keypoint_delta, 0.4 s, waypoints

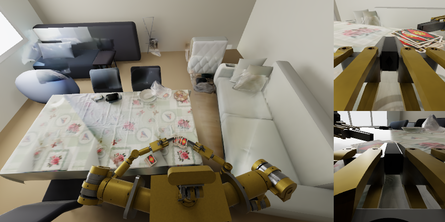R 192 1168 541, -78 9 62, 62 0 79, 0. L 40 1166 570, 87 15 46, 47 0 -88, 0. Camera 1201, -1 79 62, 100 1 0

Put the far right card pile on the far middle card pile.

R503499499500500499500501499 L498502499500498500500498500
